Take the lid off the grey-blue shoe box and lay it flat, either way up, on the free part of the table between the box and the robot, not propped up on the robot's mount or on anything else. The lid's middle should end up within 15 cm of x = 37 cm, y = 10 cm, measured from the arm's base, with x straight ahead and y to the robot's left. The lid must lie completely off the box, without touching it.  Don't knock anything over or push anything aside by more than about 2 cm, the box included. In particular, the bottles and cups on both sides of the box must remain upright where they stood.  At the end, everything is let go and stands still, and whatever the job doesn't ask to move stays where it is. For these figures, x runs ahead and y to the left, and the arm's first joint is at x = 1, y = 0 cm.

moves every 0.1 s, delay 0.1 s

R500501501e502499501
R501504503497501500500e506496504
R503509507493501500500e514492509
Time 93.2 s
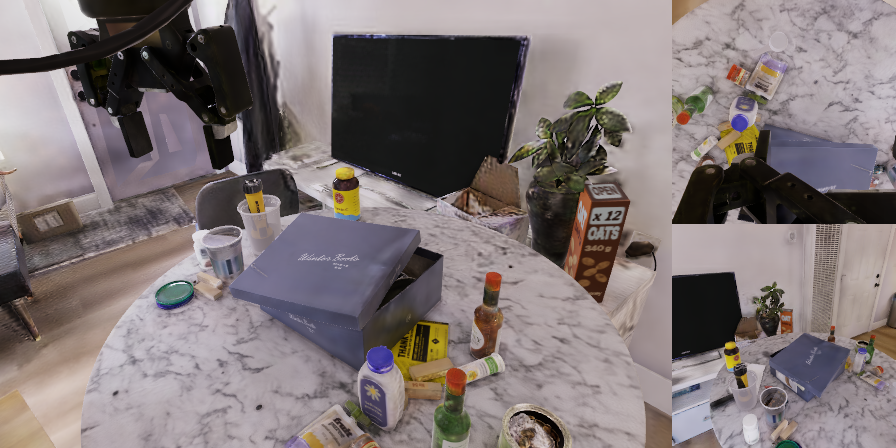C528 R463529336500600505408498540088e370464258

R504515512488503499500e523487515
R507520517483504497500e533482524
R509524524479504495500e540478533
R511527530476504493500e546476544
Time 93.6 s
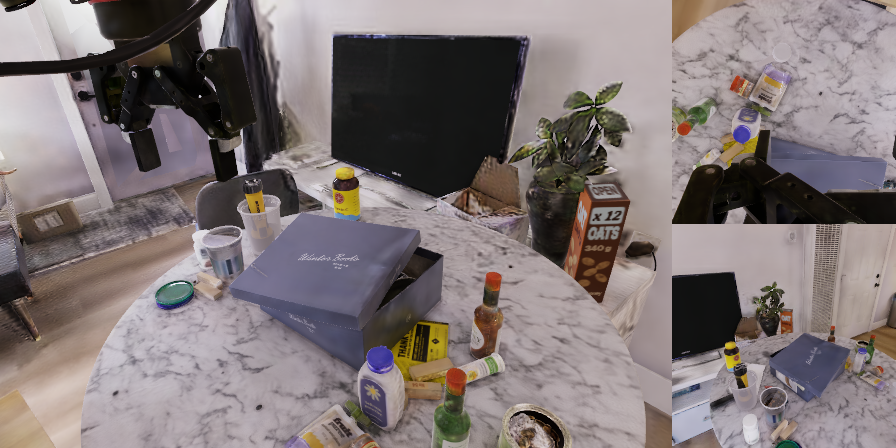C528 R463535339501600492409504541088e376461262

R512530536473504490500e550476555
R512533543472503486500e551478566
R510535549472501482500e549482577
R507537556473499478500e544488586
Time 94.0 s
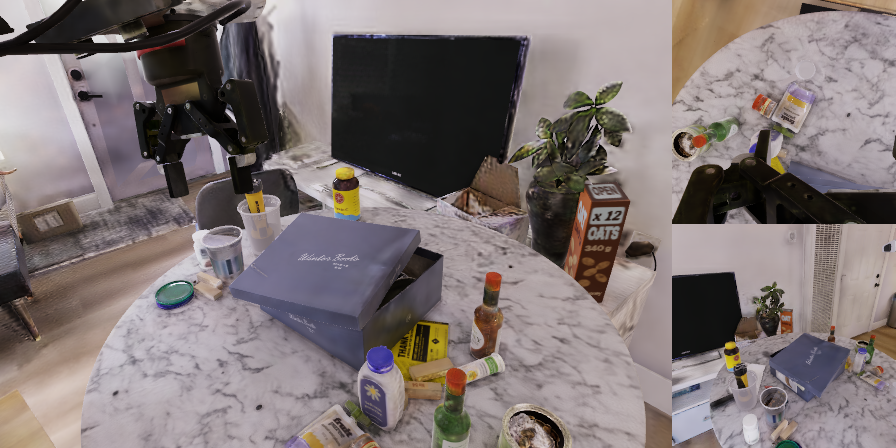C528 R464545349512594467411525539088e389455276

R503539562475497474500e537495594
R497542568477495470500e528503600
R490545572481492467500e518511604
R482549576485489466500e508520605
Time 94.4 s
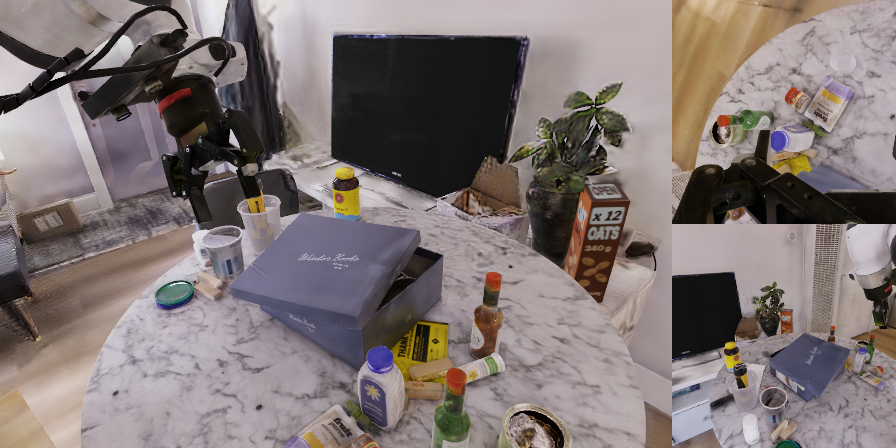C528 R461558368539577449421556524088e397455300

R473552577489486466500e498528602
R465554576493484466500e487535598
R458555572497482467500e476541592
R454555567501480468500e467546583
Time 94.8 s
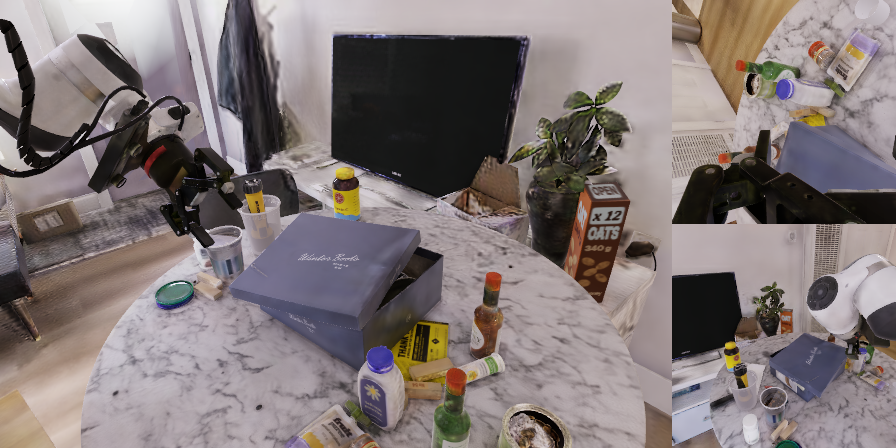C528 R449576390569556455440580506088e395462327

R451556561504479471500e462549573
R448555554507479475500e459551562
R447553546508479479500e459550552
R449548539508480482500e460548542
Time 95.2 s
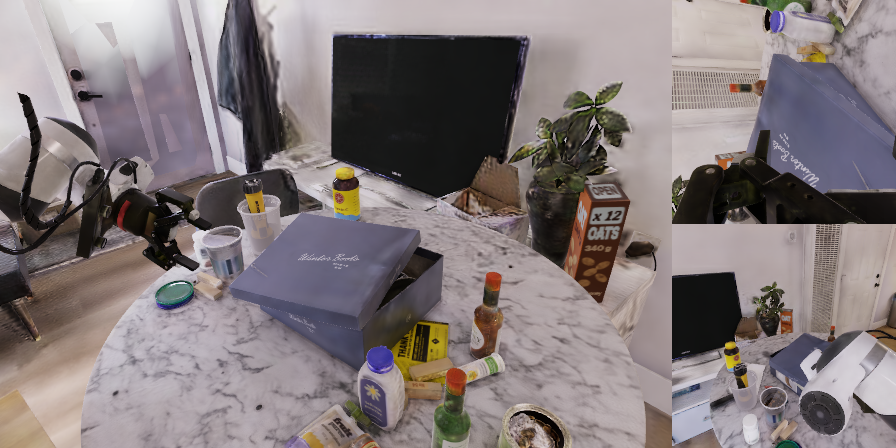C528 R434592404588541474458591500088e386473344

R454542531508482485500e464544533
R461535524508485488500e469538525
R470527518507489491500e476531518
R482516513505493493500e484522512
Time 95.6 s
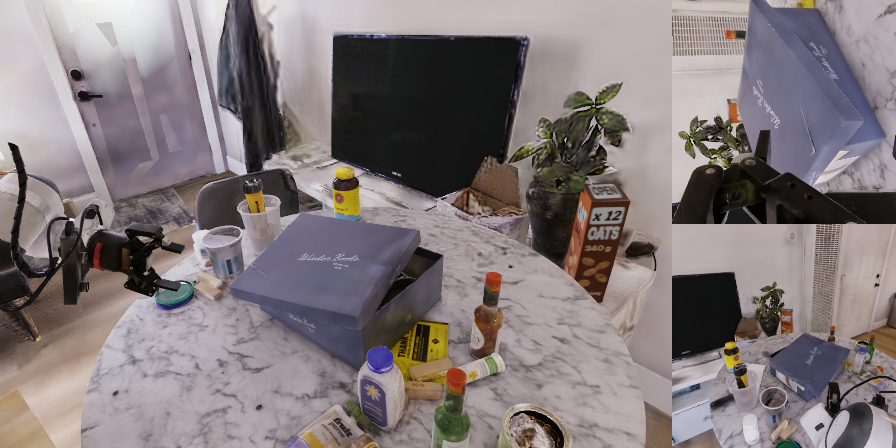C528 R417608412595530496470595500088e375485354

R492506510503496495500e492513507
R499499507502499496500
R502495505502500497500
R502494504502500498500
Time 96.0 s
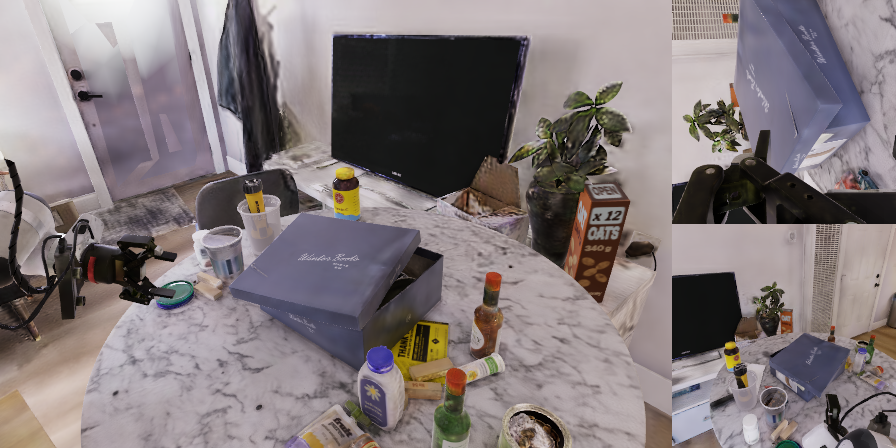C528 R415611414596528500472596500088e371489356

R502495503
R502495502
R502496501
R501498501
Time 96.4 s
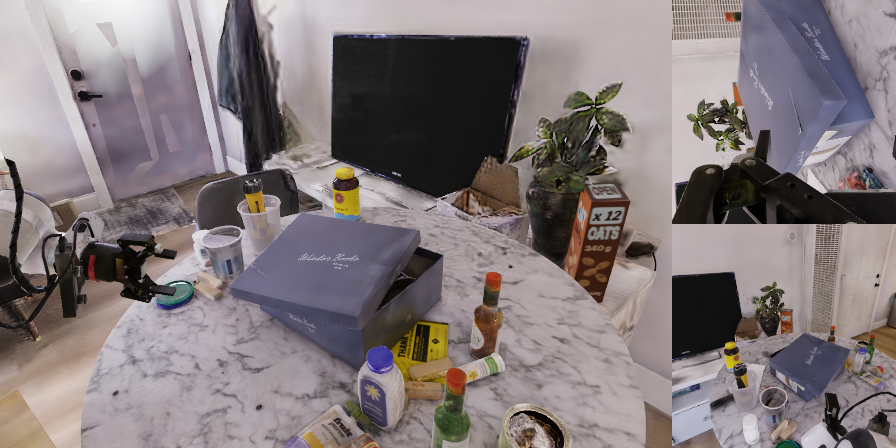C528 R415610414596527500473596501088e371489356

hold
hold
hold
hold
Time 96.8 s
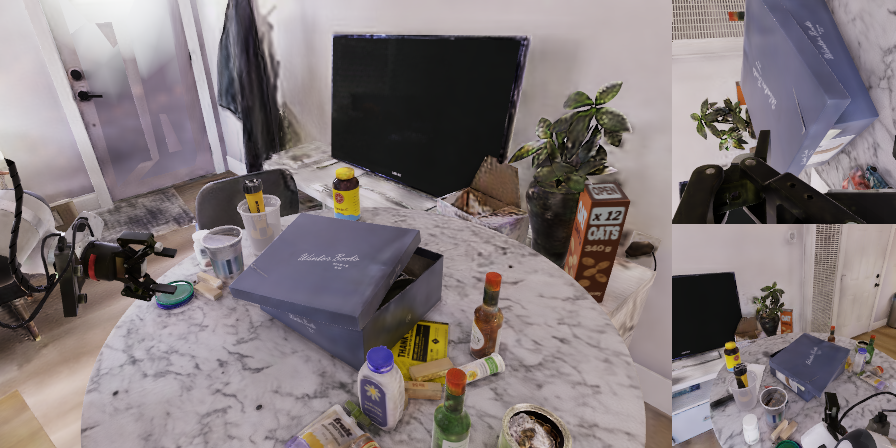C528 R415609415597526500474597502088e371489356

hold
hold
hold
hold
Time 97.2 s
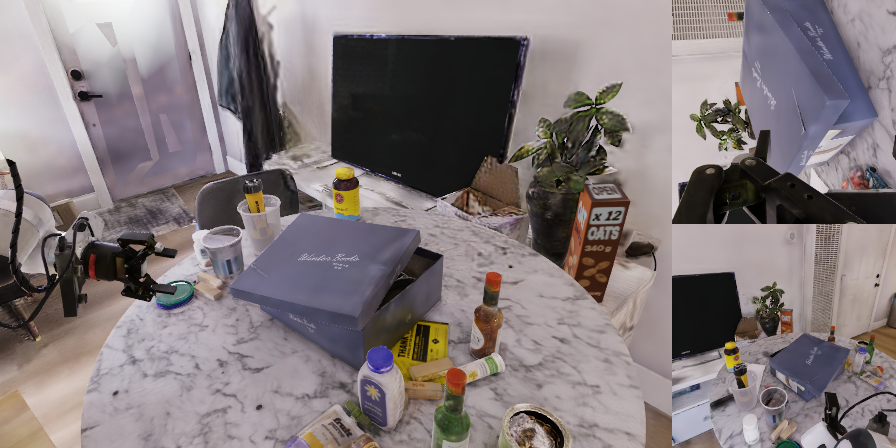C528 R415609415597526500474596502088e372489356

hold
R512508502499500498482
R525516504499500497482
R536522506499500497486
R544526507499501497495
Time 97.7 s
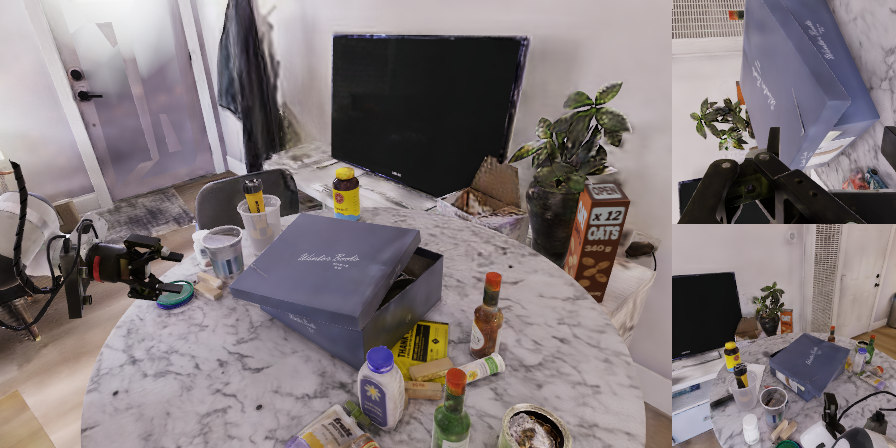C528 R420611415597524500476597501069e373491358

R545527508500501498500
R544527508500500499500
R542525508
R542523507
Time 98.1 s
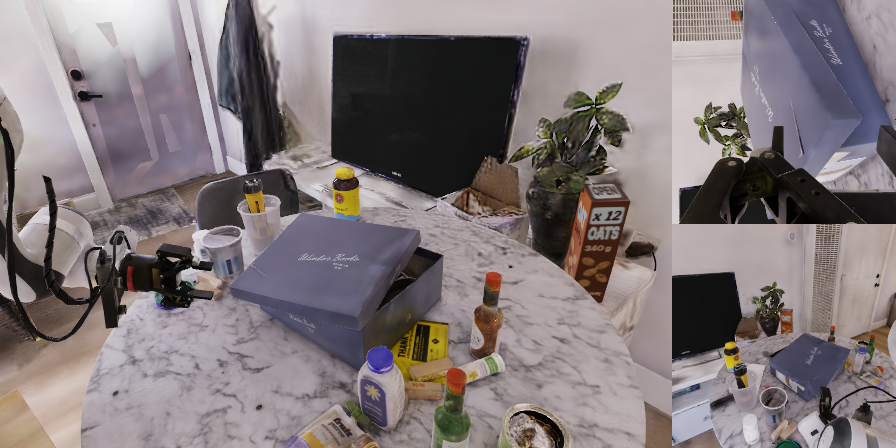C528 R434618416598520499480598501070e377497362

R535518506
R528513505
R519509504
R513507504
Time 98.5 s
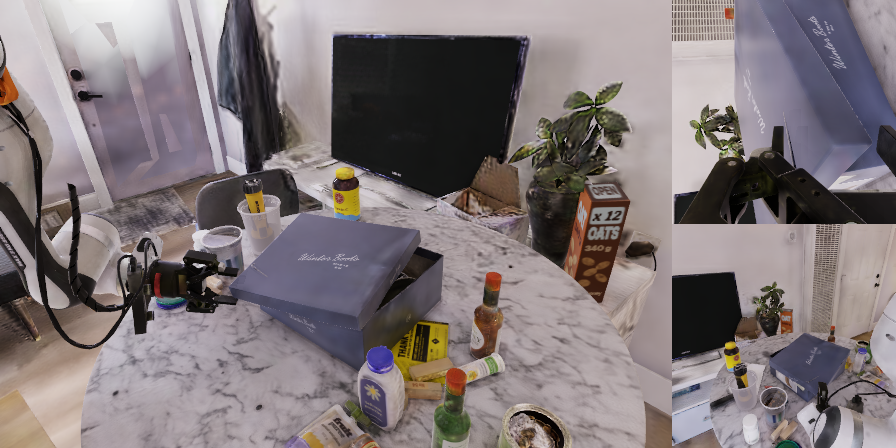C528 R444621417598519498481598500070e380500365

R508506504500499502473
R506506503500499502473
R504505503500499502460
R504504503500499502460
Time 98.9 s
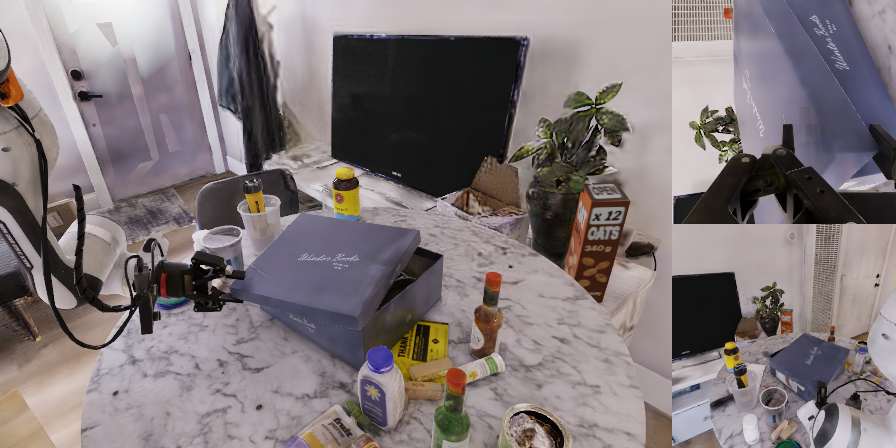C528 R445622417598519498481598500048e381501365

R503503503500499502460
R503502503500499502460
R501499503500499501460
R500495502500498501460
